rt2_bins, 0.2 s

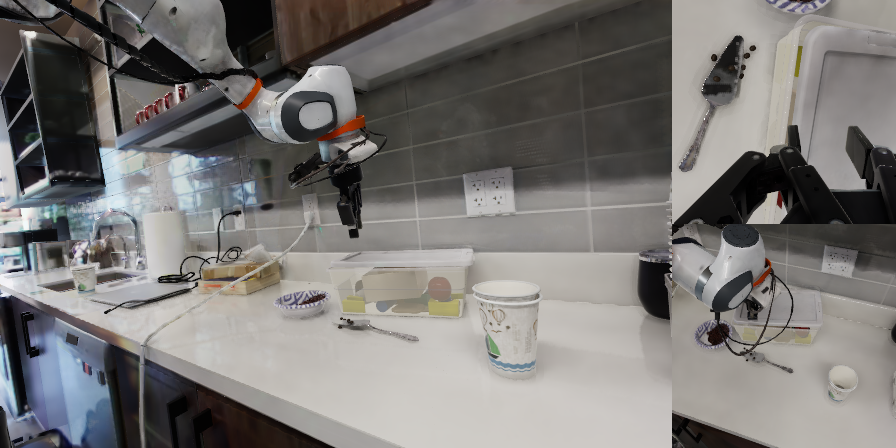R 645 -65 214, 31 15 -94, 88 33 34, 39. Camera 11 -502 268, 79 61 -5, 61 -79 -11

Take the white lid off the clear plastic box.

0 137 115 121 121 144 123 139
